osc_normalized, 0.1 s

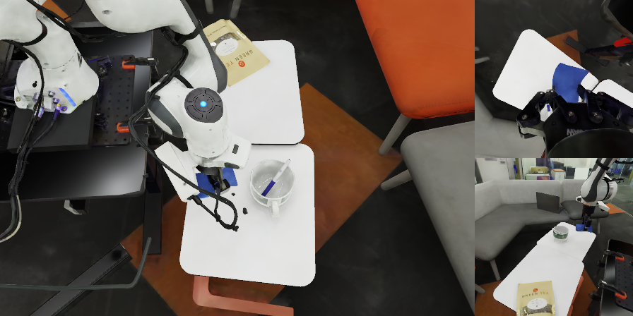R 368 -295 147, -2 1 -100, -44 90 2, 56. Camera 400 -722 1098, 3 45 -89, 100 -7 0

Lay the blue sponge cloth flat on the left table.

[0.005, 0.091, 0.000, 0.000, 0.000, 0.000, 0.64]
